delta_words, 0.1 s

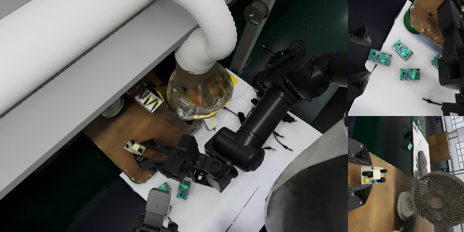R -105 728 202, -85 38 37, 45 15 88, 33. L -40 762 8, 10 94 33, 96 -1 -26, 49. Camera 855, 0 92 40, 100 0 0

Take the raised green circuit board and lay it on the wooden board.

R left 25 down 17 away 10 tipaway 6 cw 3 tipright 5 close 33 L left 1 up 1 away 1 tipaway 0 open 1
